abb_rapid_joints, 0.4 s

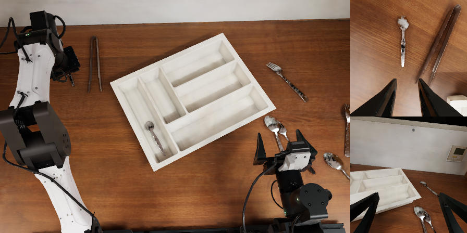R joints 2 1 2 -5 0 -6, 243 -238 196, 100 4 -8, 4 -99 10, 94. L joints 10 130 118 -59 -2 -13, 509 355 101, 27 8 -96, 41 -91 4, 35. Camera 27 35 894, 37 -2 -93, -3 -100 0
T_ROB_R: MoveAbsJ [2.5,1.1,2.1,-5.3,0.4,-6.1], vmax, fine, tool0;
T_ROB_R: g_MoveTo 93.8;
T_ROB_L: MoveAbsJ [9.9,129.9,117.6,-58.9,-2.2,-13.3], vmax, fine, tool0;
T_ROB_L: g_MoveTo 34.8;

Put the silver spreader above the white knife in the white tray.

T_ROB_L: MoveAbsJ [12.1,135.2,125.9,-60.7,0.2,-9.7], vmax, fine, tool0;
T_ROB_L: g_MoveTo 36.1;
